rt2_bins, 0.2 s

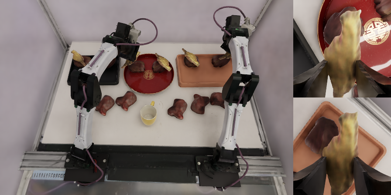R 554 -421 173, 44 -54 -71, -76 -64 2, 41. L 523 122 148, 54 -26 -80, -41 -91 1, 42. Camera -179 12 939, 50 2 -87, 3 -100 -1

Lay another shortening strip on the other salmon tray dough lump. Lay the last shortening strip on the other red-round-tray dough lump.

0 141 128 111 127 128 142 146 139 127 113 130 128 110 135
